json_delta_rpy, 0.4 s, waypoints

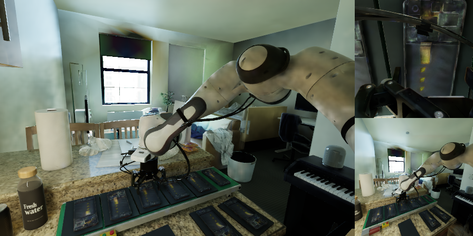R 629 235 73, -2 2 -100, -9 -100 -2, 89. Camera -20 470 547, 85 -48 -20, -48 -87 4

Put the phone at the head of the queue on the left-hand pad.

{"arm": {"position": {"x": 4.6, "y": 1.5, "z": -14.5}, "rotation": {"roll": -1.2, "pitch": -1.1, "yaw": -1.2}}}
